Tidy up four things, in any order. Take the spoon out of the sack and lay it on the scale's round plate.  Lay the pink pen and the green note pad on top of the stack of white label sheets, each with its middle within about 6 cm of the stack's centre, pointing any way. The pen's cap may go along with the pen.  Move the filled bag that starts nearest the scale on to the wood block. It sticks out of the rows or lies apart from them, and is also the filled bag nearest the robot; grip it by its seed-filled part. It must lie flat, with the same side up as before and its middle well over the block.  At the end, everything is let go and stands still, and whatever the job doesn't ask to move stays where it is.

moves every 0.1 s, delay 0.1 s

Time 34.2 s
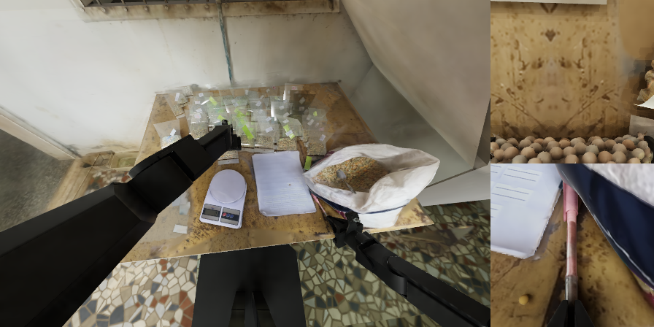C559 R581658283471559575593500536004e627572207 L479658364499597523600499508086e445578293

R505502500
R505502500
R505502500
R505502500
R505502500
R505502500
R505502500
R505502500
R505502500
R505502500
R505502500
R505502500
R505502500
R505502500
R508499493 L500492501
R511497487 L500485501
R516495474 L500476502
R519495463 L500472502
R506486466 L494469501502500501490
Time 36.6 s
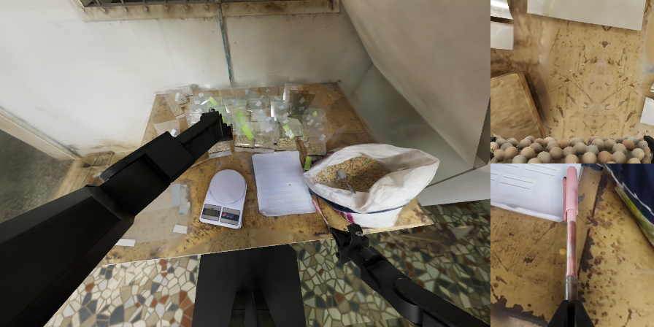C559 R576653274476564573594497534004e627569202 L467642363495597523598500522086e431577291

R442487556504499504497 L455504489500488500490
R445488554503500503497 L459504491500489499490
R447491551503500502497 L469511492500492500490
R449494549502500502497 L476517494500494500490
R460505539 L486521494498496500490
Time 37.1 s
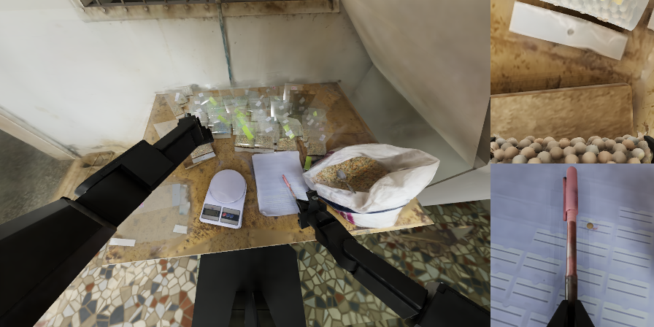C559 R549650300474561575594499534004e611589214 L447644360492597523592499539086e421579284

R471512530 L488523493498497500490
R487519513 L495520494
R497519502 L498517494
R502511498 L503512496
R501503499 L506507497
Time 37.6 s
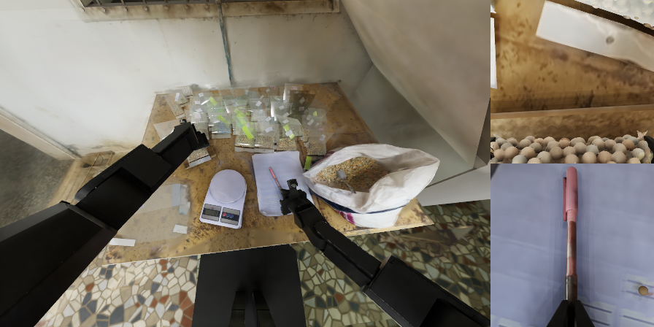C559 R539656310474560575594499534004e601597224 L441651359490597523591500542086e421581282

L509504497
L511503498
L511503498
L510504498
L509503498
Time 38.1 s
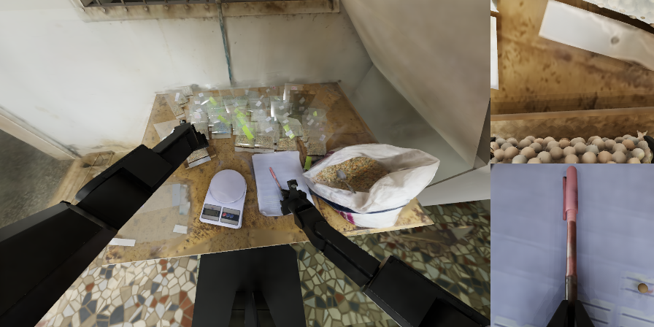C559 R539657310474560575594499534004e601597224 L441652359490597522591500542086e421581282

L503503498
L500501498
hold
hold
hold
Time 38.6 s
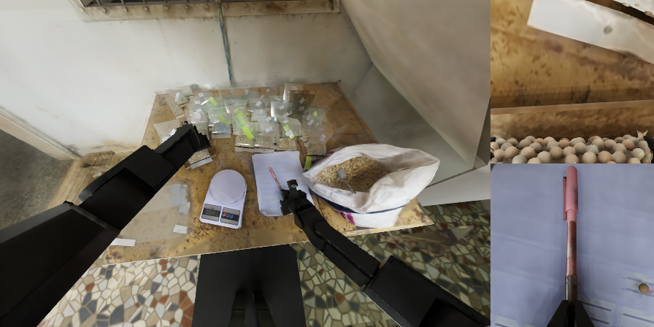C559 R539657310474560575594499534004e601597224 L443653358491597521591499542086e422581282

hold
R500499500500499500539 L500499501500500500516
R500499500500499500539 L500499501500500500516
R502499500500500500530 L500499501500500500514
R501499500500500500510
hold
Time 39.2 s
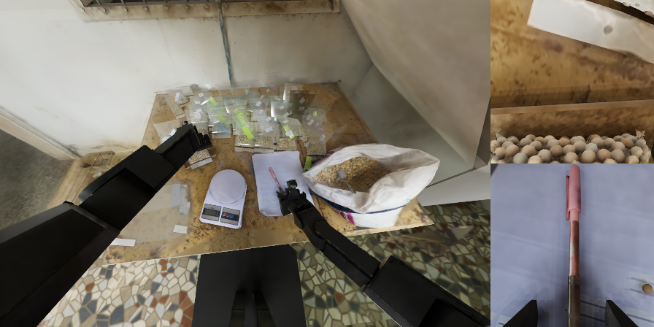C559 R538657310473560575594499535041e601597224 L443653358491597521591499542099e422581282

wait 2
R501490499 L501496499
R502481498 L501493498
R502470509495504501500 L501486498
R502467518488509501500 L500481499
R499466535487512502500 L496478498502502502500
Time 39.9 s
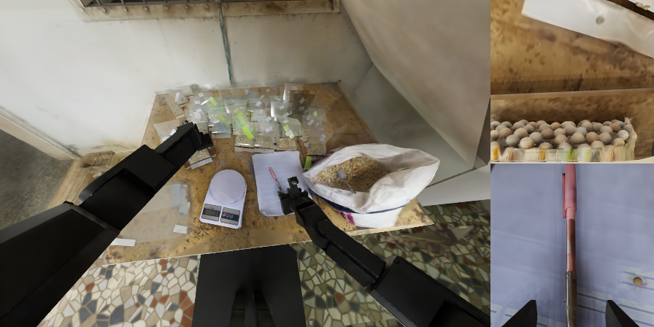C559 R540654309477569568595501531041e601596226 L445650357493598520590498543099e421581282

R497467548487513503500 L490478495502501503500
R493473547485513503500 L488478493503501504500
R496480542484514502500 L490479489503501504500
R501486541483514501500 L491480485504501503500
R503489540482514501500 L490480484505502504500
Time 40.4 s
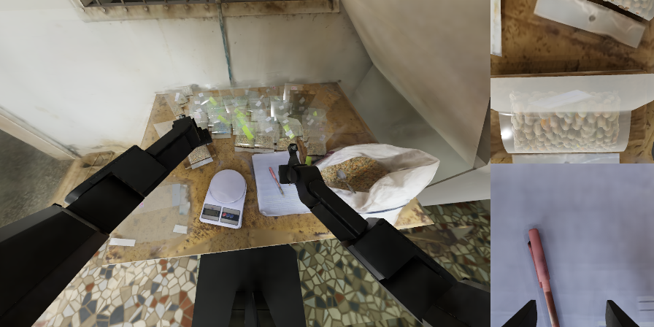C559 R540643326490588547599508508041e593598245 L445640355491597523590498543099e416580280

R510490541481515500500 L489481481506502505500
R514491540481515500500 L489482480507502505500
R527496538481514500500 L489483477508502504500
R538500534481514500500 L487484476508501505500
R551507527484513499500e512470535 L487484475508501505500
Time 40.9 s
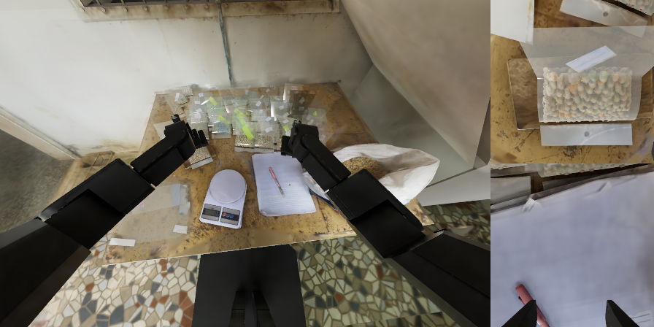C559 R547638344496599516598507483041e587591269 L442632346486593533590498543099e409581272

R556510520487511499500e518470528 L489483476508502505500
R569512514488509495500 L490485478508502505500
R567514510487509497500 L490487479507502505500
R551517508490508498500 L491489482505502504500
R541519507492508499500 L492490485504502504500
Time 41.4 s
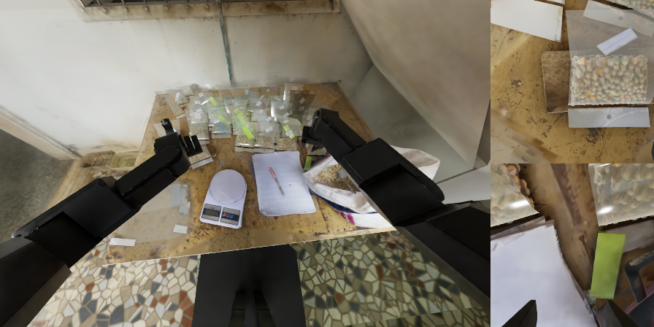C559 R571642353497600496595501469041e592578282 L439626337481587545591498542099e402582264

R524520500495505500500e499487512 L492492490503501503500
R511520496497504500500e497493507 L494495492502501502500e495502489
R503512495 L493498494e497502490
R502506496 L494500495
R498501499 L497498498
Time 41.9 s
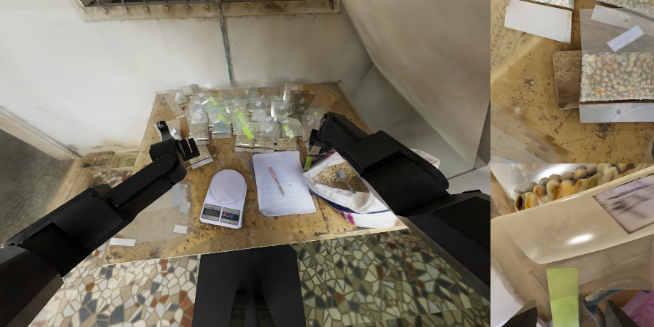C559 R580649353497600491593500463041e592574286 L437624334478585549591499542099e400582260

R498501500 L497497499
R498501500 L497497499
R498501500 L497497499
R497500500 L497498499
R496500500 L496499499
R497500500 L495499499
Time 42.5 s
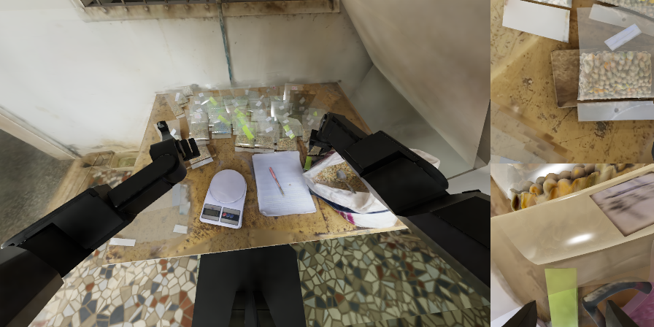C559 R580649353497599490593499463041e592574286 L438624334479585549591499541099e400582260

L497500499
hold
hold
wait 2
R498505499500499500500
R496511498500498500500
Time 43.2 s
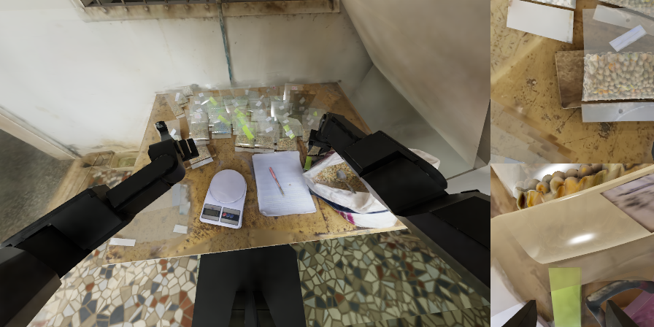C559 R579649353497600491593500463041e591574286 L437624333478585549591500541099e400582259

R496519495
R498523494
R501520493
R502514495
R501509499
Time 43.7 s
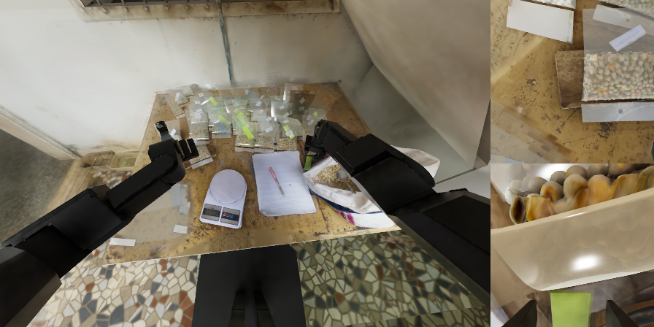C559 R578658352498600491594499466041e587575288 L437624333478585549591499541099e400582259

R500507500
R500504500
R500503498
R499502497
R499502497
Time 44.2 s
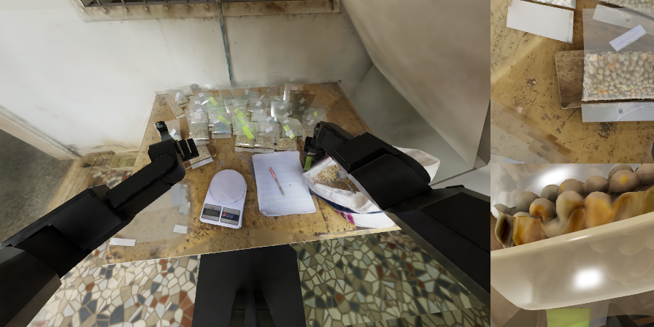C559 R578659353498600491594499466041e586574289 L437624333478585549591499541099e400582259

R499501498
R499501498
R499502498
R500502498
R500501498
R500501498
R500501498
R500501498
R500501498
R500501498
R500501498500499500460
R500501498500499500460
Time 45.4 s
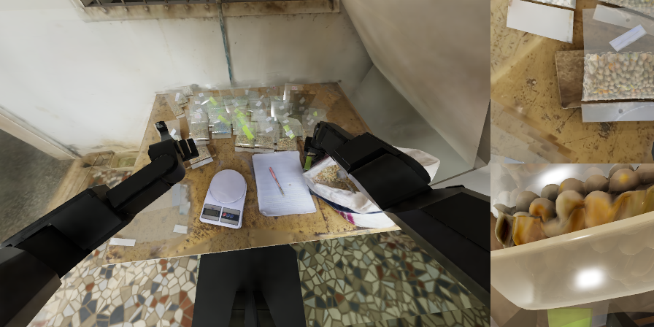C559 R578660353497600491594500466034e586575289 L437624333478585549591499541099e400582259

R503501498499500499473
R503501498499500499476
R503501498499500499476
R503501498499500499476
R503501498
R503501498
R503501498
R503501498
R503501498
R503501498
R503501498
R503501498
R503501498
R503501498
R503501498
R503501498
R503501498
R503494498499499499490
R504488498500497499490
R496480502502495499490
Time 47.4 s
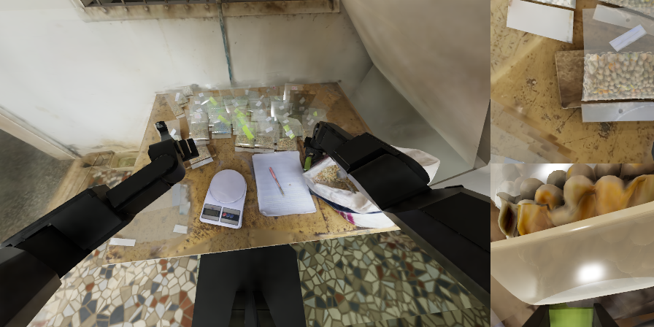C559 R577659351496599489594500465024e586575289 L437624333478585549591499541099e400582259

R494472507503496499490
R475472513504495499490
R461476514504494499490
R451484501503489500490
R443488492503482501490
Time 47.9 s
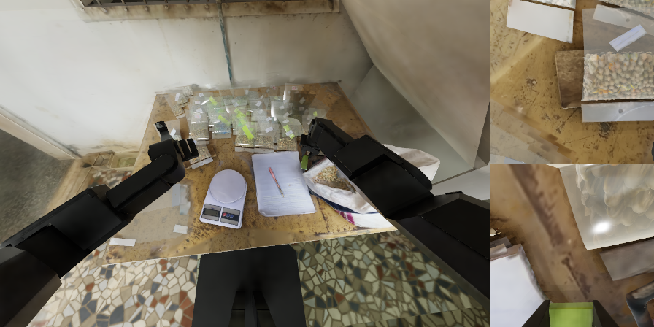C559 R568653350498599487595498469024e587577286 L437624333478585549591499541099e400582259

R448493480503477501490e500506493
R453495475503476500490e504503494
R465498480504478499490
R478503485503483499490
R491509492502490499490
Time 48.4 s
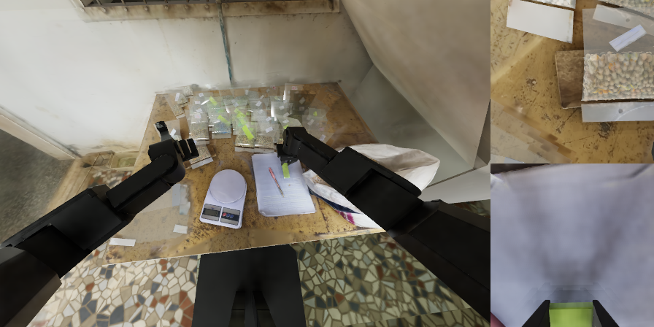C559 R544654339499599488600501502024e584582283 L437624333478585549591499541099e400582259

R496510499502495499490
R500503503e499494507
R499499503e500493508
R502498503501497498490
R504498503
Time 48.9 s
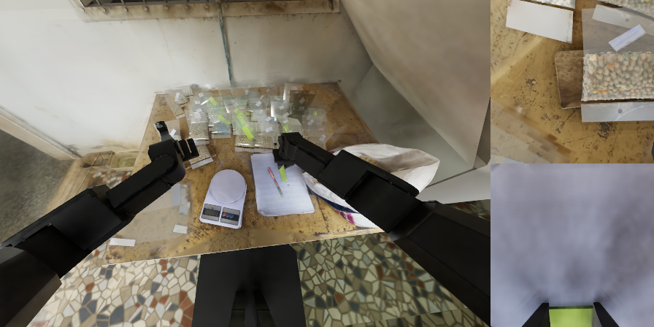C559 R542658338500599489600501507024e583582283 L437624333478585549591499541099e400582259

R504498503
R504498503
R503497503
R502497502
R502498502
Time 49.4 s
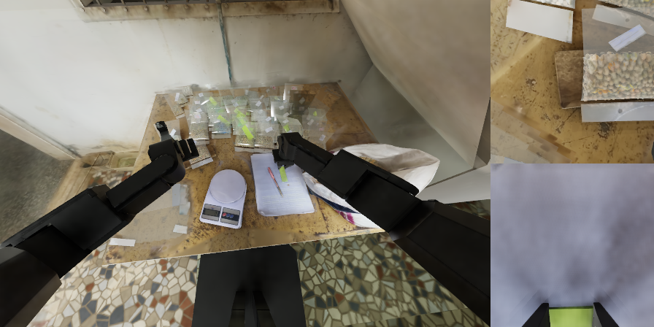C559 R542658338501599489600500509024e583582284 L437624333478585549591499541099e400582259

R502498502
R503498501
R502498501
R502498501
R502498501
R502499501
R502499501
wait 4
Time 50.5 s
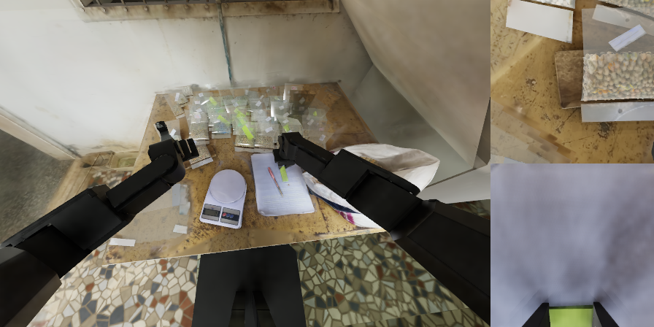C559 R543658338502599490600499509024e583581284 L437624333478585549591499541099e400582259

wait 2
R499499500500500500514
R499499500500500500510
R498499500500500500508
R496499500
R496499499
R496499499
R498489499
R499479498
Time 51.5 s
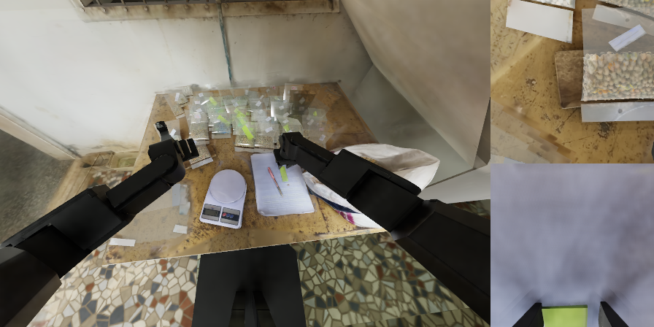C559 R544657338502599489600499508032e585581283 L437624333478585549591499541099e400582259

R502463492506501500500
R511454485511503498500
R513452468515503499500e549487481
R511455455516503498500e548485480
R516455452516501497500
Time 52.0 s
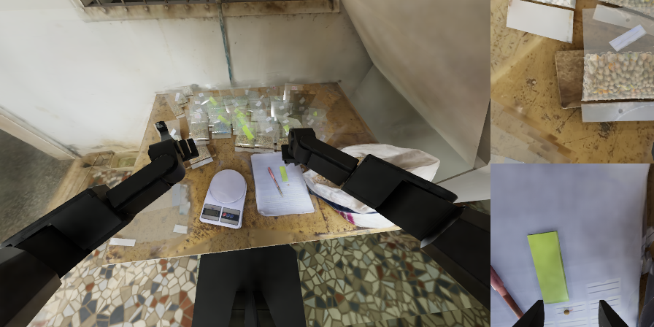C559 R549639331507600504600493496032e598578278 L437624333478585549591499541099e400582259

R517457453515501500500
R528466452512501500500e544478475
R538472454509501499500e546472473
R548479460506500498500
R550486464505500500500
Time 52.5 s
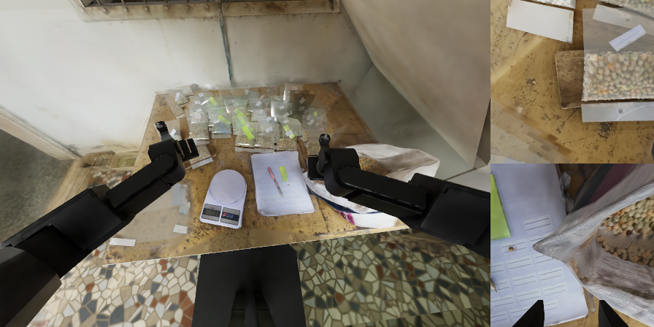C559 R565623311514595527599489489032e619568265 L437624333478585549591499541099e400582259

R554490463502502501500
R557487468504503500500
R549490477504502499500
R540496481502502499500
R523502495
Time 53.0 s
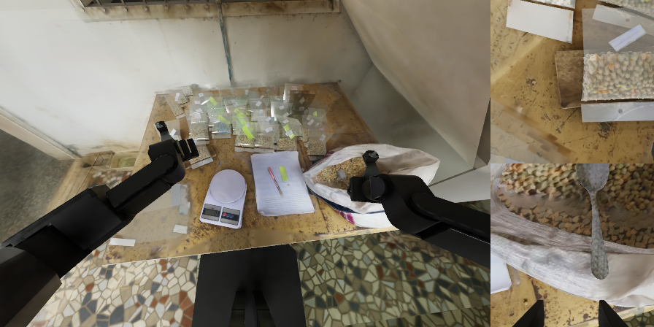C559 R590621295515594531599489487032e637555240 L437624333478585549591499541099e400582259

R512507502
R504506506
R502503503
hold
hold
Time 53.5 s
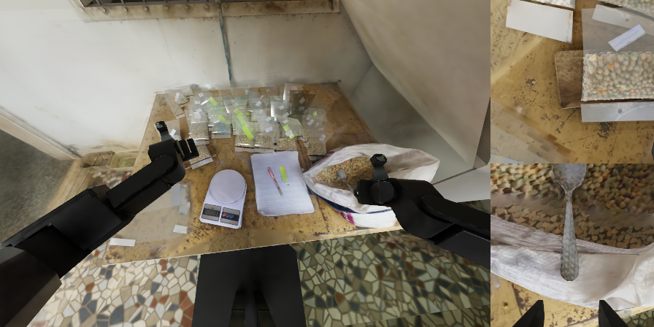C559 R594622294516593532598488487032e639553236 L437624333478585549591499541099e400582259

R499500502
R499500502
hold
hold
hold
hold
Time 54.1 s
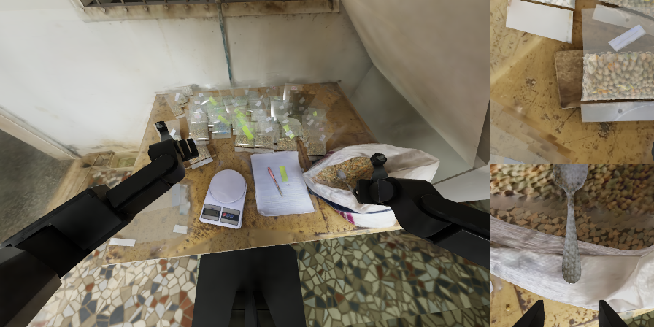C559 R594622295515593532598489486032e638553236 L437624333478585549591499541099e400582259

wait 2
R501506502
R502512504500499500500
R504517506
R505519506
R505516505
R505512504
